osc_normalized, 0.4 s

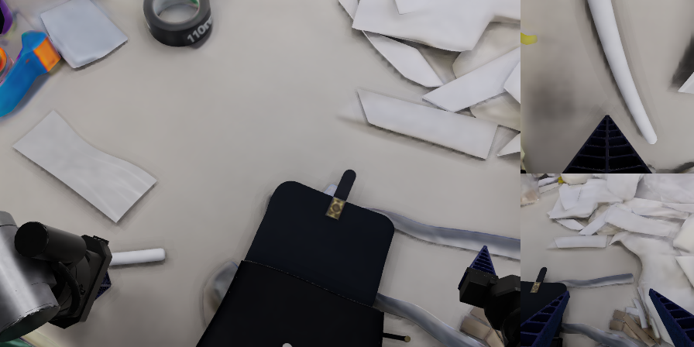R 432 -212 222, 78 14 -61, 17 -99 -2, 103. L 210 278 20, 20 2 -98, 97 10 20, 0. Camera 149 -8 879, 34 17 -92, 45 -89 0

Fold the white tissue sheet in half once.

[0.000, 0.000, 0.000, 0.000, 0.000, 0.000, -1.00, 0.151, 0.063, -0.004, 0.017, -0.019, 0.018, 1.00]
